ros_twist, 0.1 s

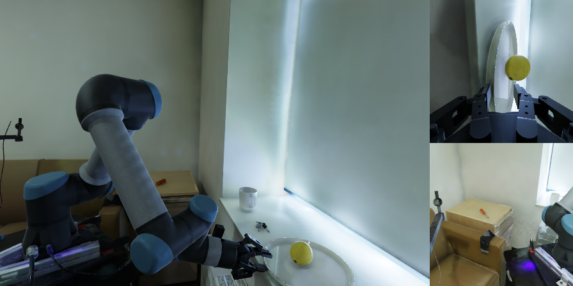R 365 -609 112, 72 -61 -31, 24 -20 95, 36. Camera -195 -844 549, 79 60 -13, 61 -79 2

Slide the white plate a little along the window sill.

twist: {linear: {x: -0.027, y: 0.028, z: 0.055}, angular: {x: 0.00, y: 0.00, z: 0.00}}
gripper: {position: 0.043}
